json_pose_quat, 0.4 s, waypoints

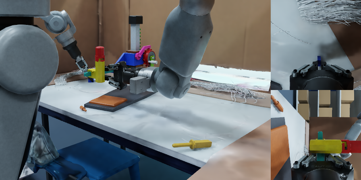R 346 71 100, -9 100 0, -2 0 100, 20. L 511 322 12, 41 -27 -87, 56 83 1, 9. Camera -270 -672 272, 71 66 -24, 68 -73 1
{"right": {"position": [0.346, 0.071, 0.100], "rotation": [0.026, 0.038, -0.708, -0.705], "gripper": 0.020}, "left": {"position": [0.511, 0.322, 0.012], "rotation": [0.243, 0.283, 0.925, -0.070], "gripper": 0.009}}

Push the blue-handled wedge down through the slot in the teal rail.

{"right": {"position": [0.350, 0.106, 0.102], "rotation": [-0.046, -0.040, -0.706, -0.706], "gripper": 0.000}, "left": {"gripper": 0.000}}
